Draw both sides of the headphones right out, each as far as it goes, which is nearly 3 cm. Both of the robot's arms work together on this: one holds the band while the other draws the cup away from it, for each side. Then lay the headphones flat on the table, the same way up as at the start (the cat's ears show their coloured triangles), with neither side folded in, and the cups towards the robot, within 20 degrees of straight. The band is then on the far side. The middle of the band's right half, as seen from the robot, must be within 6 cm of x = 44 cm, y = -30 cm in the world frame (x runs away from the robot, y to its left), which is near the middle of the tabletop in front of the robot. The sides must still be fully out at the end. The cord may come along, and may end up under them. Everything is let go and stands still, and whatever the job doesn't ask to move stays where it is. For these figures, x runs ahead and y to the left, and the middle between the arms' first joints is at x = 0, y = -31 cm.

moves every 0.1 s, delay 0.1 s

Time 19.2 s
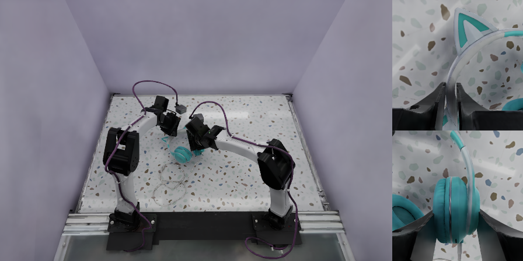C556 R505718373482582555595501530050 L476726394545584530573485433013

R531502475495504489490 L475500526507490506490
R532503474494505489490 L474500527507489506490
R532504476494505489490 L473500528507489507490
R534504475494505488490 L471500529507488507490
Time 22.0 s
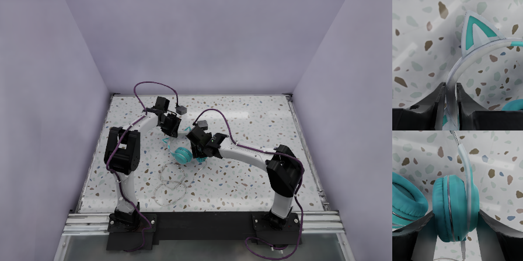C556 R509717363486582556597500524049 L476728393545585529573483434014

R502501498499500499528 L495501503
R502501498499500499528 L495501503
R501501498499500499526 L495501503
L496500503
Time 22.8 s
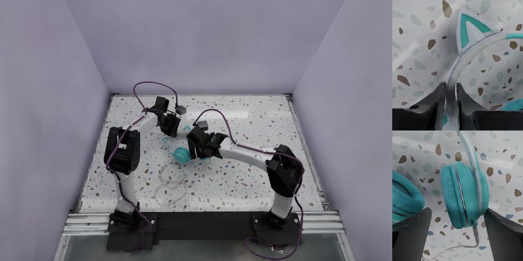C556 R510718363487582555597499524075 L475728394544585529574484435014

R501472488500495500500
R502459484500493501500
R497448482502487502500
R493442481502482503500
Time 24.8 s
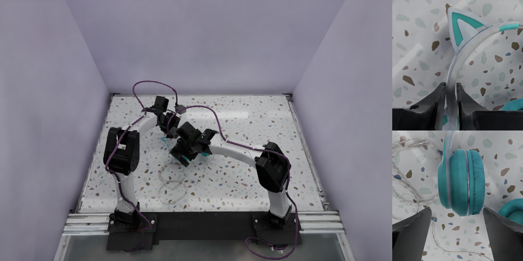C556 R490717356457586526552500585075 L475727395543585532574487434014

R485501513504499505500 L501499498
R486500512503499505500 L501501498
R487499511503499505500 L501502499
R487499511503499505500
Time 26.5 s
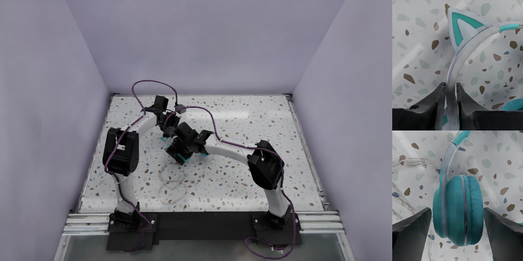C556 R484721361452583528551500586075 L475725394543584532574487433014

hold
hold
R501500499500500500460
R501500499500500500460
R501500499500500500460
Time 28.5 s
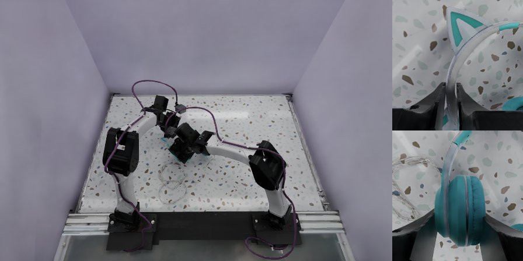C556 R485721360451582528551501586051 L475725394545584531573486433013

R521505480495499493490 L487502516506499506490
R522505478494499492490 L485502518506499506490
R524506476494499492490 L484502519507498507490
R526506475494499491490 L482503521508498508490
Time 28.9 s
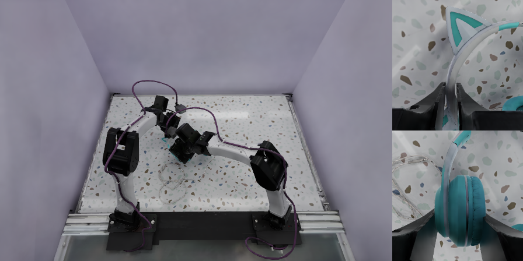C556 R486721360450582529551500586051 L476725394546584530573485433013

R526507474493499491490 L481502522509498508490
R525508475493499491490 L481502523509498508490
R526508473492499490490 L479503524510498509490
R527509471492498490490 L478503526510498510490
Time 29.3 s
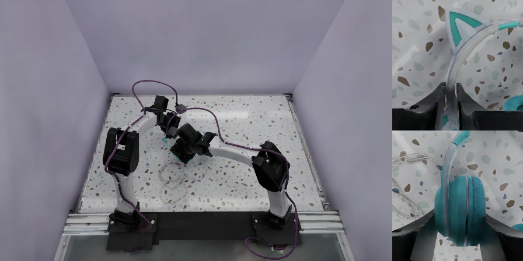C556 R487720359450581530551500586050 L476725393547583530572483433013

R529510469491498489490 L476503527511498510490
R530510467491498488490 L475503529511498511490
R531511466490498488490 L474502531512498511490
R530511467490498488490 L474502531513498511490
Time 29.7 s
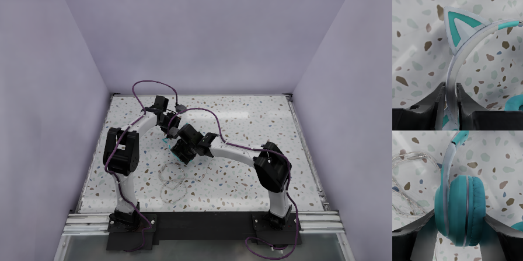C556 R488720359450581530551499586050 L476725393547583529572482433013

R531512465490498488490 L473502532513498512490
R531512464490498487490 L472502533514498512490
R532513462489497487490 L471502535514498512490
R533514461489497486490 L470501536515498513490
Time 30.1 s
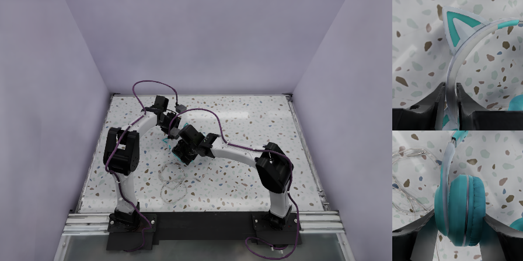C556 R489720358450581530551499586050 L476725393547584529572482433013

R534514460488497486490 L469501537515498513490
R533514461488497486490 L469501537515498513490
R533514460488497486490 L468500538516498513490
R534515459488497485490 L467500539517498514490
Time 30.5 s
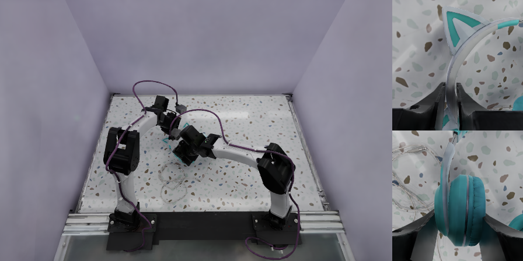C556 R490719357451582530551499586050 L477726393547584529572482433013

R536515457488497485490 L465500540517498514490
R537516456487497485490 L464500542518498514490
R538517456487497484490 L463500543518498515490
R535517458487497484490 L464499543518498515490
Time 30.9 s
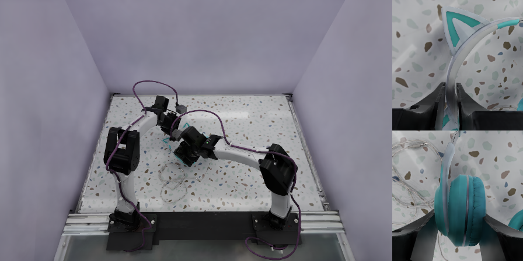C556 R491719355451582530551499586050 L477726393547584528572482433013

R536518458487497484490 L463499544519498515490
R537518456487497484490 L461499545519498515490
R539518454486497484490 L460498546520498516490
R540519453486497483490 L459498548520497516490
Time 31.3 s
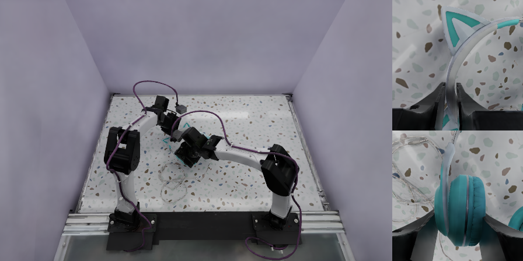C556 R492719355451582530551499586050 L477726394547584528572482433013

R500500500500500500490 L500500500500500500490
hold
L498500502
R501501496 L496501503
R500501495499499499527 L496501503
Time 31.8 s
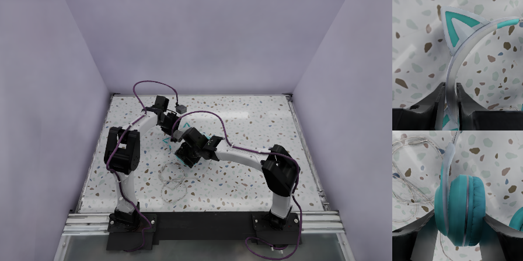C556 R492719355451582530551499586050 L477726394547584528572482433013

R501501496499499499527 L496501503
R501501497499500499526 L496501503
R501501498499500499505 L496501503
L496501503
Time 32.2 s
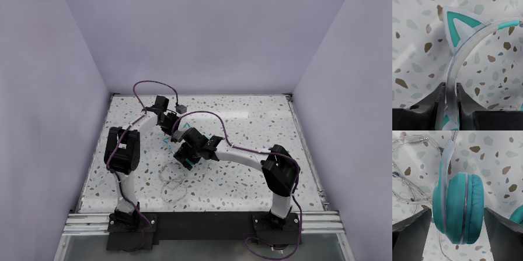C556 R493719354451582530551499586074 L477726394547584528572482433013

L497501502
L498500502
R503485497
R509472493
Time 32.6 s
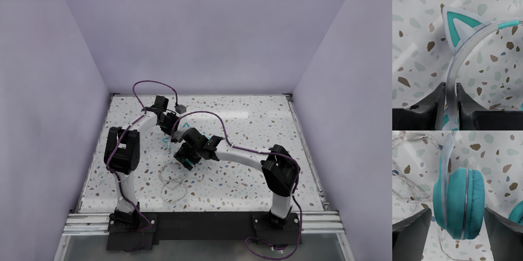C556 R493719354452583529551499586075 L476727394546584529573483434013

R513462491
R521454489501501502500
R526452489502503503500
R530459489501504502500
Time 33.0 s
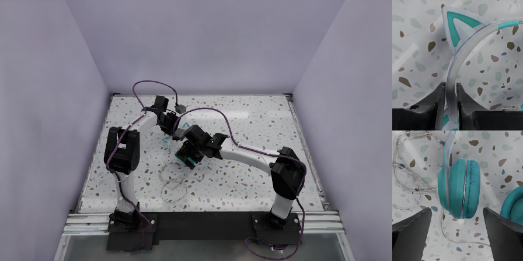C556 R496710352452582529551499586075 L476727394546584529573483434013

R538472489500507501500 L506501503500506500490
R546486490499510500500 L512502505500511500490
R551496491498512499500 L516503507500515500490
R555501491498514498500 L520506503499518500490
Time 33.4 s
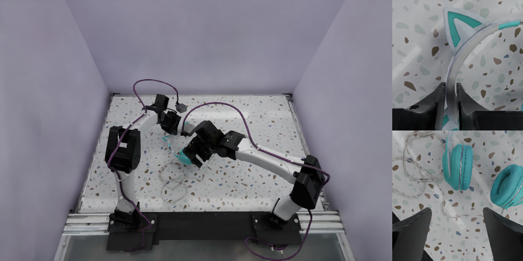C556 R505698349449579533554499584075 L476726398546584530571486431013

R553500492499515499500 L523507497497520500490
R552501493500515499500 L525506493496521499490
R553501493500515499500 L527505492495522499490
R553501494500515499500 L526505492495523499490
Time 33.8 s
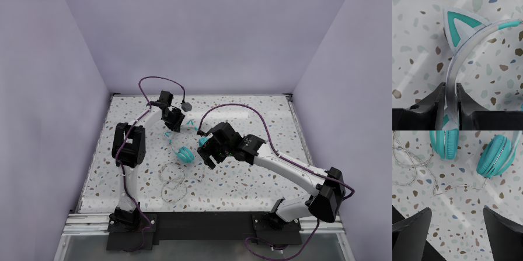C556 R519694347451578539562500578075 L480728402548584525559490420013

R552503494499515499500 L524505491495522499490
R552504494499515499500 L523506489494522499490
R548505493498514498500 L522507486493521499490
R544507493498513498500 L520506486493519499490
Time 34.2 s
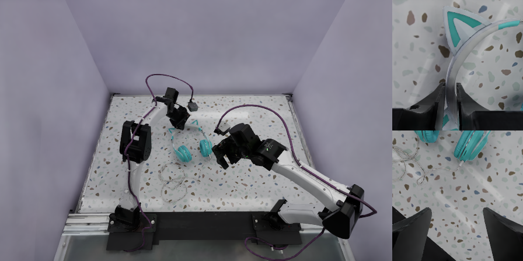C556 R532690346454575547571500570075 L486729406551584518544492410013

R538508493497511498500 L518505484493516499490
R527513495497508497500 L515510482492514499490
R517515496496506497500 L513513481492512499490
R509517497496504497500 L512515482492510499490
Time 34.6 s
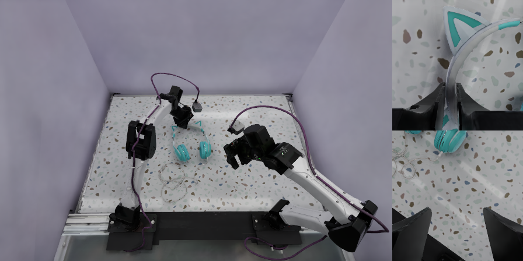C556 R542688345457574552577500564075 L489730408552585511531493405013

R507517498496503497500 L510515481492508499490
R506516499497503497500 L510512483492507499490
R506515499497503497500 L511510484493507498490
R505513500497503497500 L511509485493507498490
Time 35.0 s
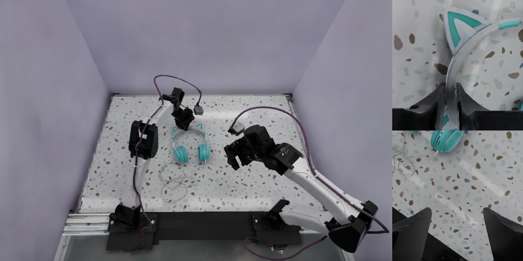C556 R542689345457575551577500564075 L490734408551585507526492404013

R504507501499503499500 L510511484493507498490
R502503502 L508510483493506499490
R501502501 L507509483493505500490
L506508483494504500490
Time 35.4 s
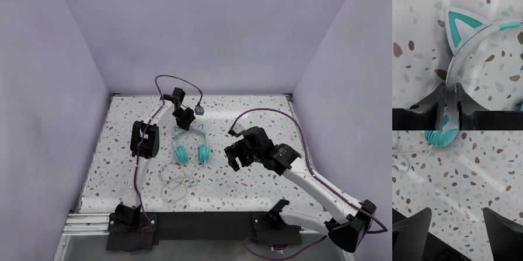C556 R544692344461577550579500562075 L492735408553584505523492403013

R499498501 L505508484494504500490
R499498501 L505508484494503500490
R498498501 L504508484494503500490
R498498501 L504508485494503500490
